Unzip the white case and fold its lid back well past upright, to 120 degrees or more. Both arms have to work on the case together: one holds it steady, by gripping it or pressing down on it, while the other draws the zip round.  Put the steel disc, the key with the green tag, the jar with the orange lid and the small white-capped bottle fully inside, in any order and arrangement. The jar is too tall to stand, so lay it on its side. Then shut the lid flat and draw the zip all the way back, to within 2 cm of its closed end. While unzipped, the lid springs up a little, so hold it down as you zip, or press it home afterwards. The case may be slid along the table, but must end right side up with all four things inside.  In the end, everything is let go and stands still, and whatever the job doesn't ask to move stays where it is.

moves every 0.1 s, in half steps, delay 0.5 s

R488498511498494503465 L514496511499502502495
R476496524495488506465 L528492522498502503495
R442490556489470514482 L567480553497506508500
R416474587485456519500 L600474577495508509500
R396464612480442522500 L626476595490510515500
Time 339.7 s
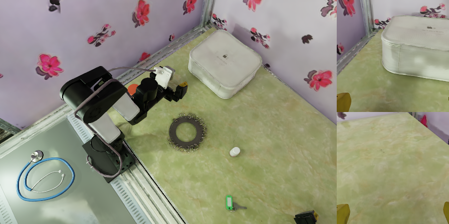C566 R623693234584545531535499406093 L506685372560524576579492440093

R387468617474436526500 L636490595485512522500
R373486611464434530500 L641504596483514525500
R367496604460434532500 L640516593482516529500
R364494601456436529500 L640530593481516531500
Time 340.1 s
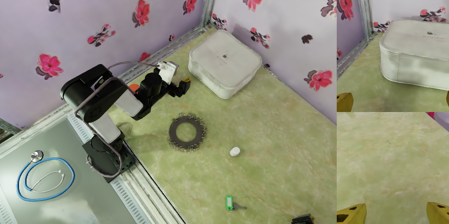C566 R616694240577552538545497411059 L514680380561523576579492439089

R366496598455438528500 L640536591481516531500
R364506594452440528500 L643542590481516531500
R364506588450440527500 L641550589481516531500
R370504581453446524500 L632556582479516529500
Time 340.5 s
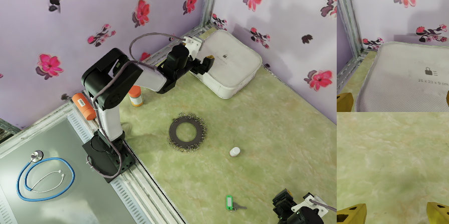C566 R598687262554564555573496432059 L538672400562527573577493437089

R376500573454450522500 L619562572479516529500
R405504542461462517500 L583566543479514529500
R431508519467474512500 L555568518480512528500
R460514489475484509500 L522572492480510525500
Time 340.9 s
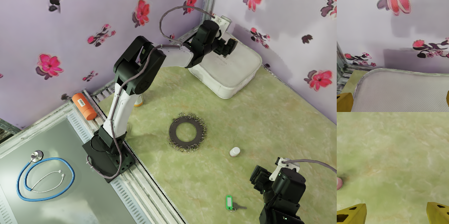C566 R579683282528578555591496460059 L563671419563534569575497433089

R477512484482490506500 L506568479483508522500
R486508486488494503500 L498568473484508520500
R489504494492494501500 L502548478489508514500
R491502498494494501500 L506534482495508509500
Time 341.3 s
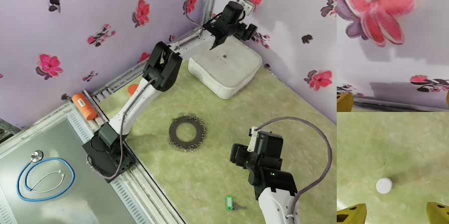C566 R564682296510588547598499480059 L580671433564539566572498431089

R490500500496494502500 L507530485497508508500
R492500501 L507526488498506506500
R493500499 L508504493
R496500499 L504498498
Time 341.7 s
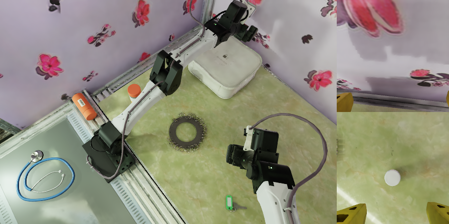C566 R562683294508590542598500482059 L580675433562546563572499430089

hold
hold
hold
hold
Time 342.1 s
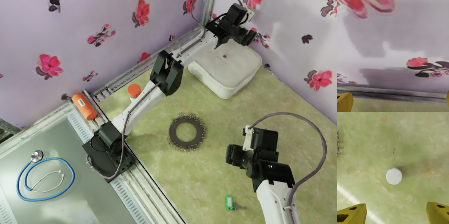C566 R561683294506591541599501484059 L581679430562550560570500428089

hold
hold
hold
hold
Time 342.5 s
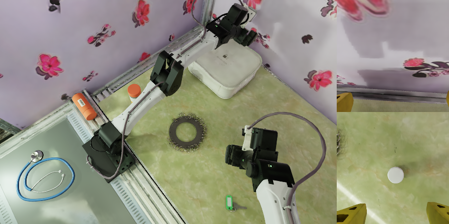C566 R561683294506591540599501484059 L581679430562550560569500428089

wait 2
R501510506
R501520511
R503548525
R506568541 L500496503
R507578546 L500496503
R508576547507502498500
R506556541510502497500 L497504498
R505544532510502497500 L497506498
R504530524510502497500 L497506498
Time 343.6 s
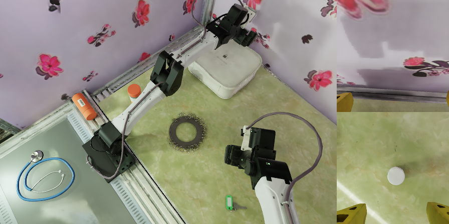C566 R561689295505593538599501484059 L581679430563550560569500428089

R505524517507502498500 L498494499
R504518508 L500488500
R503516502 L500488500
R503514500 L500488500
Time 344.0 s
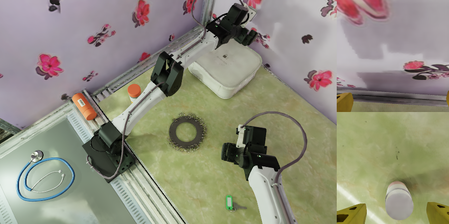C566 R562700301505593537599501485059 L581680430563550560569500428089

R503512500 L500488500
R501512498 L500488500
R502514497 L499488502
R502512494 L499488502
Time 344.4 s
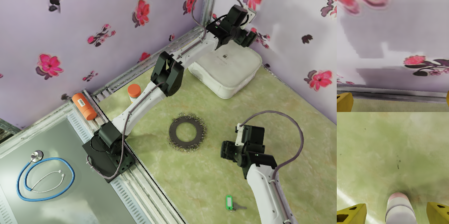C566 R562702303505592539599501485059 L581681430562550560569500428089

R501508496 L500490500
L500496500
hold
hold
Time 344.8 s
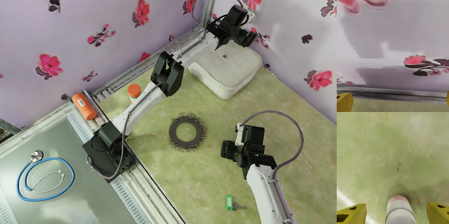C566 R562702303505591541599501485059 L581681430562551560569500428089

R501498498500500500462
R501500498500500500462
R501500498500500500480
R501498498500500500493 L500492500
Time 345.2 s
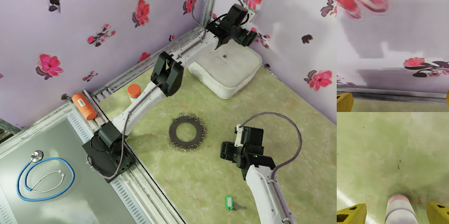C566 R562703303505591540599501485059 L581680430563550560569500428089

R501498498500500500493 L502488501
R501498498500500500493 L502484501
L503478502
L503480502
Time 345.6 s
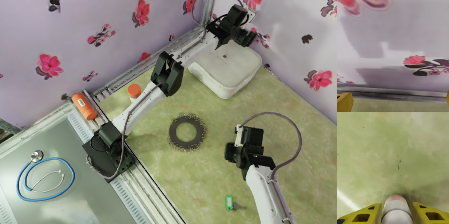C566 R562703303505591540599501485027 L581681430562551560569500428089

L503480502
L503480502
L502482501
L502486501
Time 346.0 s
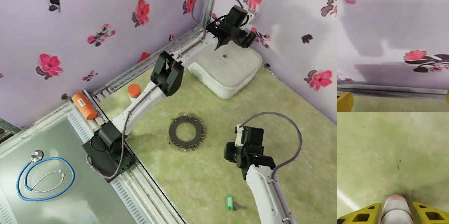C566 R562703303505591540599501485027 L581682430562552559569500428089

L502492501
hold
L500504500
L498514499
L498518499
L498516499
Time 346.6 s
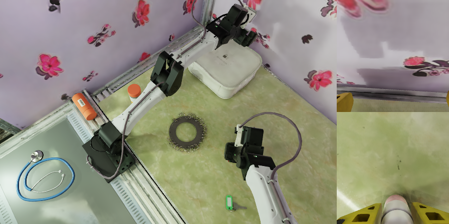C566 R562703303505591540599501485027 L581679430563550560569500428089

L498512499
L500508500
hold
L500494500
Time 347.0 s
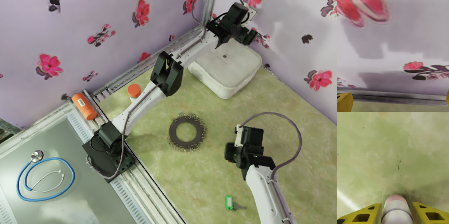C566 R562703303505591540599501485027 L581678430563549560569500428089

L500494500
L500494500
L500494500
L500494500
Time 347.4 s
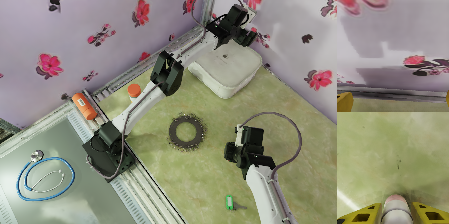C566 R562703303505591540599501485027 L581680430562550560569500428089

L500496500
L500496500
L500496500
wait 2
L500506500
L500506500
L500506500
L500504500
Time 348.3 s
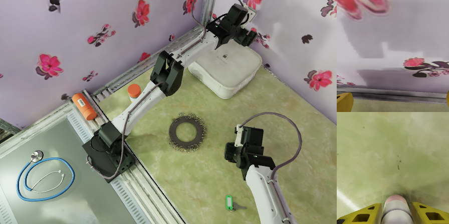C566 R562703303505591540599501485027 L581679430563550560569500428089

R500490500 L500504500
R500478500 L500506500
R492450491 L500504500
R482422484500498500490 L500504500
R449428455503488500490 L500504500
R415444427506480499490 L498510499
R386476399503472500490 L498518499
R381494396503468500504 L498522499
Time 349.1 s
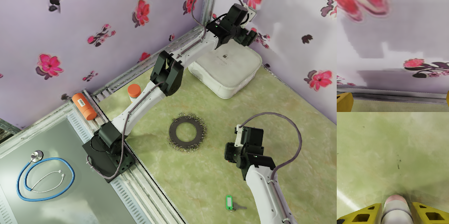C566 R562703301505592539599501485027 L581679430563549560569500428089

R387494408507468501500 L498520499
R391488419513466500490 L498520499
R405494440514468501490 L498518499
R418504455516472502490 L498520499
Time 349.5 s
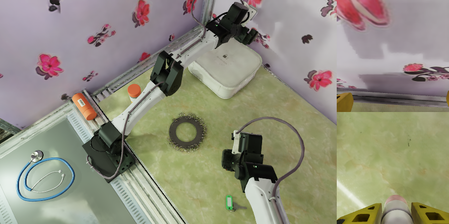C566 R551696288502593538600501493027 L581677431563548561569500428089

R452518487514484501490 L498520499
R474524507513492503490 L500520500
R488514528514498501490 L500520500
R490508535513500503490 L500518500
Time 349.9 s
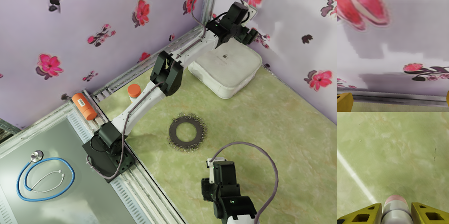C566 R533697268495594535599501513027 L581677430563548561569500428089

R491504531512500502490 L500512500
R492504527509500502490 L500504500
R492504519507500501490
R492502519 L500492500
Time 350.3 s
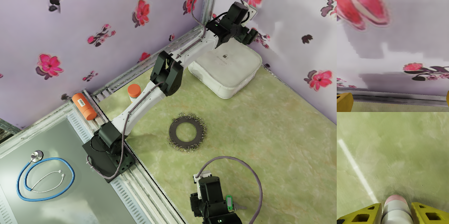C566 R528702262492593535598501520027 L581677430563549560569500428089

R492502519 L500490500
R492502519 L500490500
R494502518 L502488501
R496498515 L502480501
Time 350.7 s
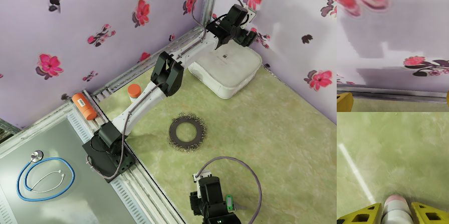C566 R527702264491592538598501520027 L581680430562551560569500428089

R498496512 L502480501
R500494510 L502482501
R501494506500500500504 L502480501
R501494506500500500490 L503476502
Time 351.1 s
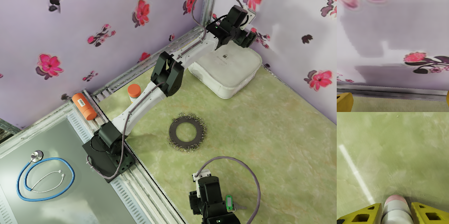C566 R527703265491592539598501521027 L581682430562552559569500428089

R501494506500500500493 L503474502
R500496503500500500493 L502474501
R501500498498500499493 L502478501
R502502497 L502482501
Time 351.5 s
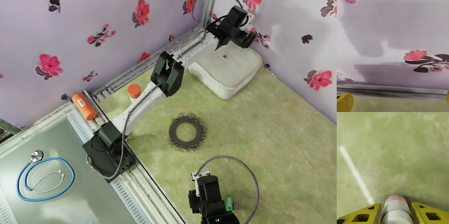C566 R527703265491591540598501520027 L581683430562552559569500428089

R502502497 L500484500
L500486500
R501502496 L500488500
R501502496 L500492500
